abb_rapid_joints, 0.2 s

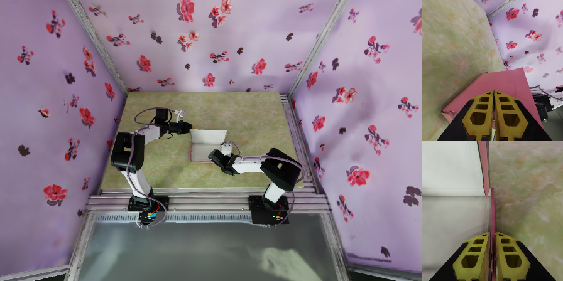R joints 55 94 39 -8 36 48, 266 -92 23, 69 -2 -72, -2 -100 2, 6. L joints -10 104 60 0 66 -23, 373 82 141, 13 -95 -29, -38 -32 87, 0. Camera -165 -5 951, 50 -1 -87, 0 -100 1
T_ROB_R: MoveAbsJ [55.4,94.1,39.1,-7.6,36.2,48.1], vmax, fine, tool0;
T_ROB_R: g_MoveTo 6.5;
T_ROB_L: MoveAbsJ [-9.6,104.4,60.0,0.1,66.0,-22.8], vmax, fine, tool0;
T_ROB_L: g_MoveTo 0.0;

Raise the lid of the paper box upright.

T_ROB_R: g_MoveTo 3.4;
T_ROB_L: MoveAbsJ [-9.9,104.6,59.3,1.0,63.7,-23.3], vmax, fine, tool0;
